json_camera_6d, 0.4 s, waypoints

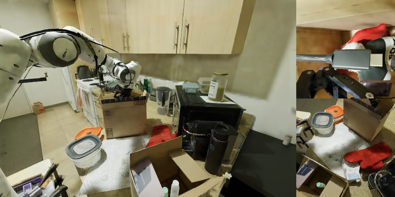R -207 48 938, -39 83 41, 92 30 25, 88. Camera 611, 0 -93 -36
{"arm": {"position": [-0.207, 0.048, 0.938], "rotation": [-0.085, -0.475, 0.876, 0.919, 0.302, 0.254], "gripper": 0.088}}

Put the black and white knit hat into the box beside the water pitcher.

{"arm": {"position": [-0.207, -0.059, 0.892], "rotation": [-0.078, -0.442, 0.894, 0.946, 0.251, 0.206], "gripper": 0.088}}
